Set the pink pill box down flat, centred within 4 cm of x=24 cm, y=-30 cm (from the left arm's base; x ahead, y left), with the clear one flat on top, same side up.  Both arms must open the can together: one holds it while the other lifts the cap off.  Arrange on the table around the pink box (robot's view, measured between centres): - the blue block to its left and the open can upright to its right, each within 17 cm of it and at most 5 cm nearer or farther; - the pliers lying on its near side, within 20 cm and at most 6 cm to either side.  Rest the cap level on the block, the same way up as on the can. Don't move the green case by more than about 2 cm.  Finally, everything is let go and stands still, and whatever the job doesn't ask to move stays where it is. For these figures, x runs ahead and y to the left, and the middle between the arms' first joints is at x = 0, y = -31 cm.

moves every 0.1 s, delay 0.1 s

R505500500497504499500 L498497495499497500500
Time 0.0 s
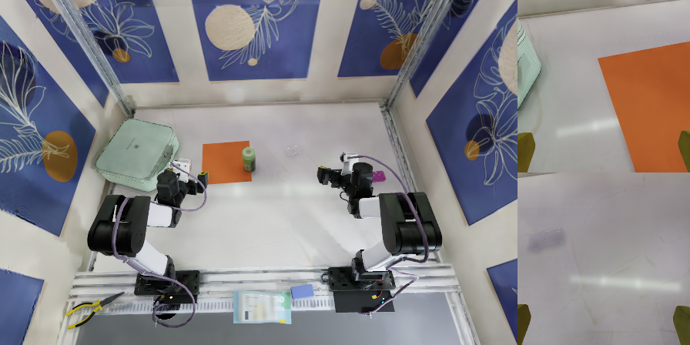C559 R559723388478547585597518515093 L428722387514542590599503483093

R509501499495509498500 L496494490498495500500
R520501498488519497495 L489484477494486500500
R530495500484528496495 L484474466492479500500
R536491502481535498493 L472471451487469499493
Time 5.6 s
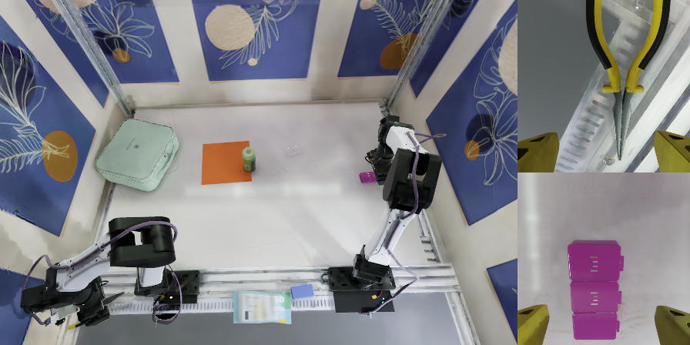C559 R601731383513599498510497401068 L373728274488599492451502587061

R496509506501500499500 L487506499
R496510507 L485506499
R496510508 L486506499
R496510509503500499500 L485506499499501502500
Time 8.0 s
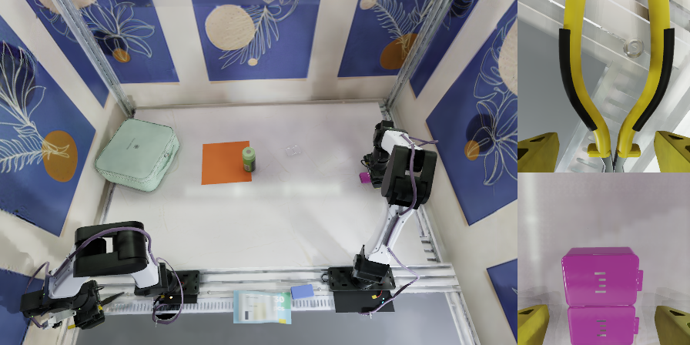C559 R600739384513599499508498400068 L365738273486599492453501588061

L503518503
R500500500 L500500500
R500500500
hold
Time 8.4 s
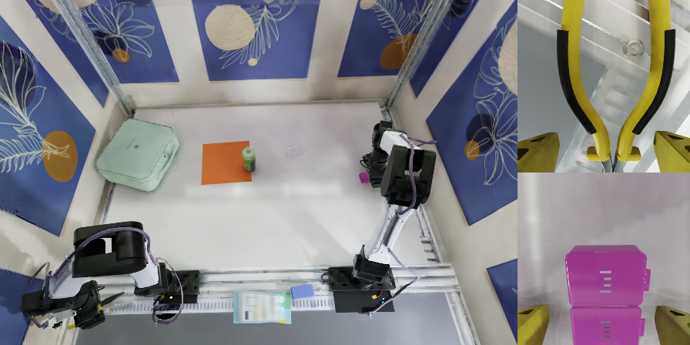C559 R600740385513599499508498400068 L364738273486599492453501588060

hold
R500500500500500500495 L501502502500501500495
R500500500500500500495 L501502501500500500495
R500500500500500500493 L501502501500500500493
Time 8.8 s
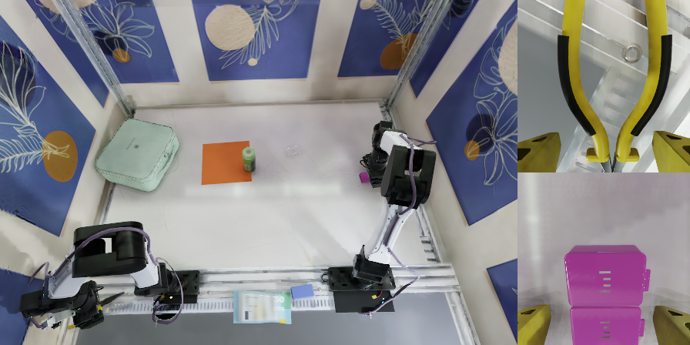C559 R600740385513599499508498400065 L364738273486599492453501588057

R500500500500500500493 L501502501500500500493
R500500500500500500493 L501502501500500500493
R500500500500500500493 L501502501500500500493
R500500500500500500493 L501502501500500500493
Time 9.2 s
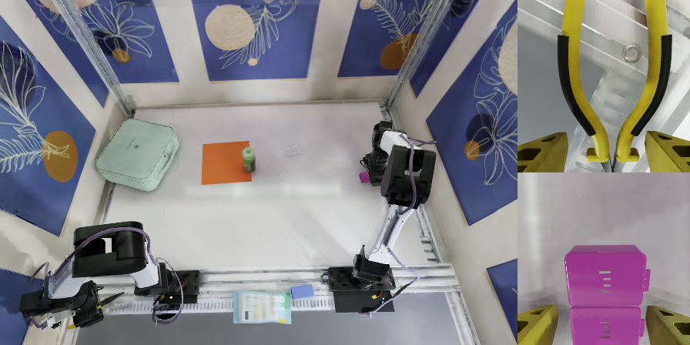C559 R600740385513599499508498400055 L364738273486599492453501588047

R500500500500500500493 L501502501500500500493
R500500500500500500493 L501502500500500500493
R500500500500500500493 L501502500500500500493
R500500500500500500493 L501502500500500500493
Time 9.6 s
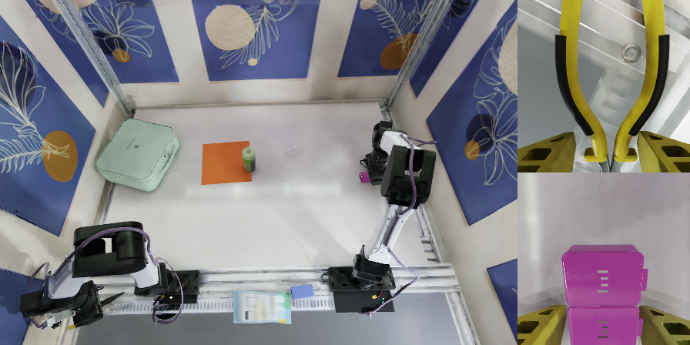C559 R600740385513599499508498400045 L364738273486599492453500588037

R500500500500500500493 L501502500500500500493
R500500500500500500493 L501502500499500500493
R500500500500500500495 L501502500499500500495
R500500500500500500495 L501502500499500500495
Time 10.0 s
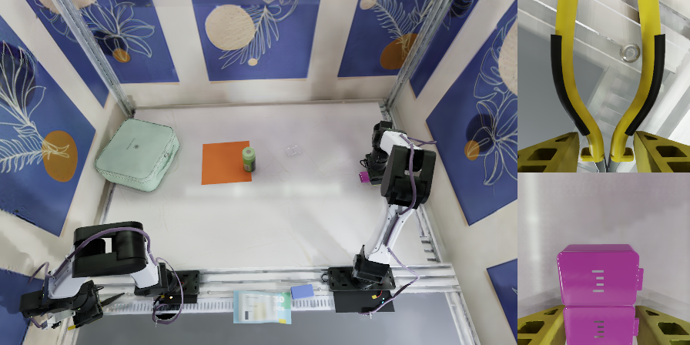C559 R600740385513599499508498400041 L364738273486599492453500588034

R500500500500500500506 L501502500500500500506
L501502500
L502502500
L502502500
L502502500
L502502500
L502502500
L502502500
L502502501
L502502501
L502502501
L502502500
L502502500
L502502501
L502502501
L502502501
L502502500
L502502500
L502502500
L502502501
L502502501
L502502501
L502502500
L502502500
L502502501
L502495501
L502488501
L502472503
L500456505
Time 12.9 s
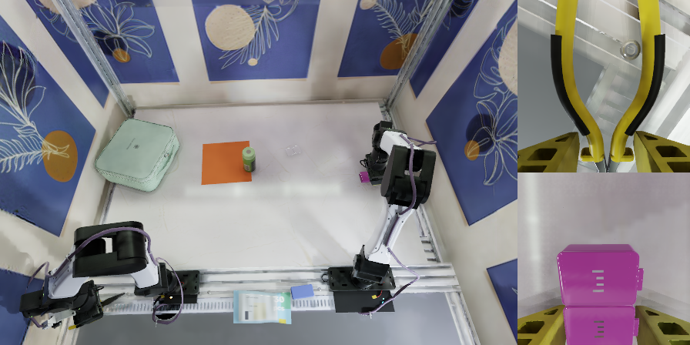C559 R600740385513599499508498400041 L365737273487599492453500588033

L496456521499511502500
L495464537499521502500
L503480559500533499500
L506487569500538497500
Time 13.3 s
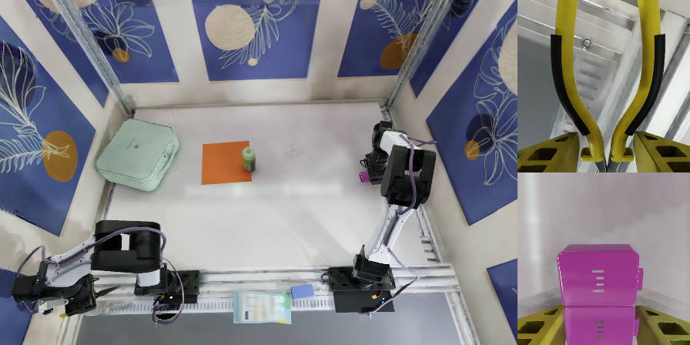C559 R600740385513599499508498400041 L363727281483598494467500595033

L508488573500542499500
L510488572500542501500
L517487570501542502500
L522487569502542503500
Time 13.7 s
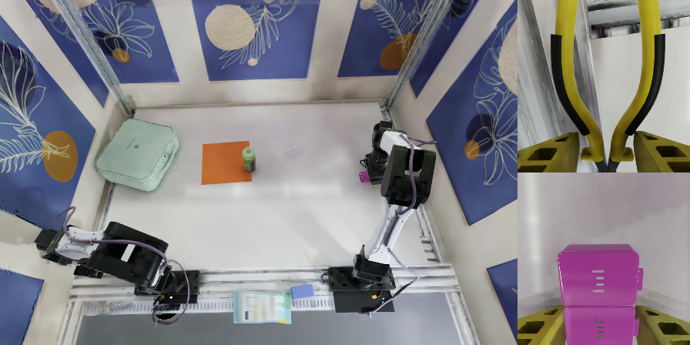C559 R600740385513599499508498400041 L368727305486599501516502599033

R500493500 L531487566503542503500
R500486500 L537488564503542502500
R498470499 L545488557503542502500
R495454498 L550489553503542501500
